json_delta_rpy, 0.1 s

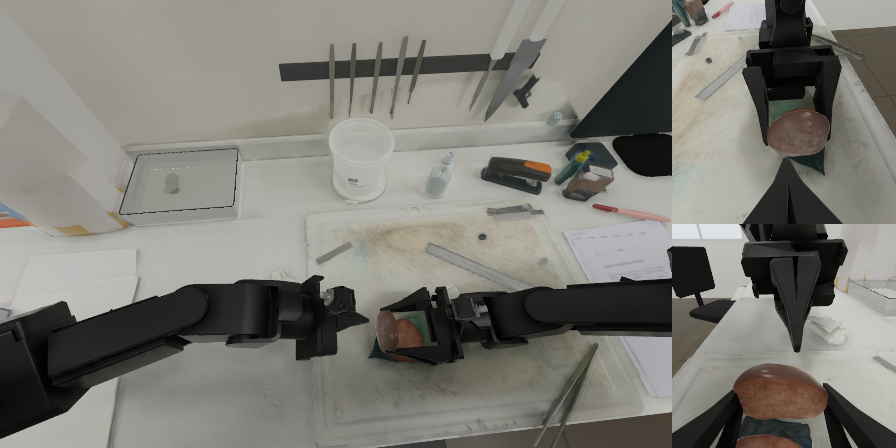R 309 -63 65, -4 99 -13, 100 4 -1, 57. L 318 -15 87, 4 -87 -49, -100 -3 -2, 0. Base. Camera 219 27 543, 51 -2 -86, -2 -100 1

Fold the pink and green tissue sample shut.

{"right": {"position": {"x": 0.0, "y": -0.6, "z": -0.2}, "grip": 0.51}, "left": {"position": {"x": -1.4, "y": -0.4, "z": -1.0}, "rotation": {"roll": 0.0, "pitch": 0.2, "yaw": -0.1}}}
